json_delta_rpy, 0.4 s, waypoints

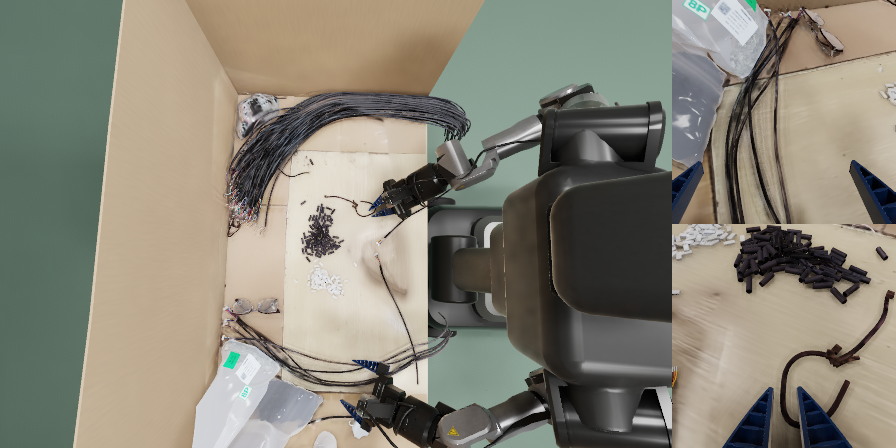R 279 -159 16, 70 37 -62, 47 -88 0, 17. L 347 304 130, 79 -24 -57, -28 -96 1, 101. Camera 405 -11 1096, -1 -10 -100, -100 -2 1

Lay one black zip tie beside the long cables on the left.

{"right": {"position": {"x": 2.1, "y": 1.2, "z": -6.5}, "rotation": {"roll": 0.2, "pitch": 0.1, "yaw": 0.1}, "grip": 0.17}}
